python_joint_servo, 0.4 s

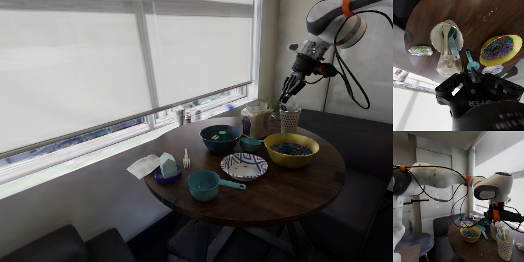R joints -8 10 -17 -97 32 112 -81, 633 -169 182, 31 35 -88, -71 70 3, 18. Camera 296 627 406, 68 -62 -39, -70 -71 -7
arm.servo_j([-0.137, 0.167, -0.305, -1.699, 0.552, 1.949, -1.405])
arm.gripper.move(0.018)

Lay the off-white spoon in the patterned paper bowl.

arm.servo_j([-0.241, 0.328, -0.308, -1.476, 0.635, 1.801, -1.544])
